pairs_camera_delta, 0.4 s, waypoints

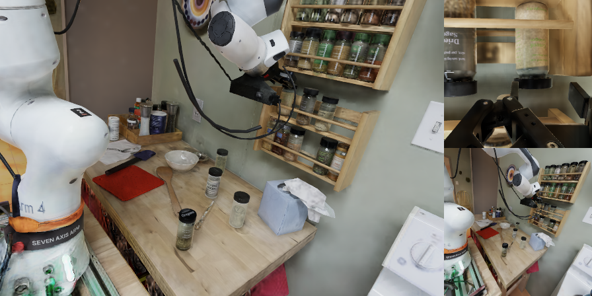R 195 -211 814, 58 13 81, -72 -38 58, 59. Camera 510, 17 -92 -36

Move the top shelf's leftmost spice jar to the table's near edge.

position x=+30 y=-1 z=+23 rotation rx=-0.5 ry=+1.0 rz=-0.7 grip=+1
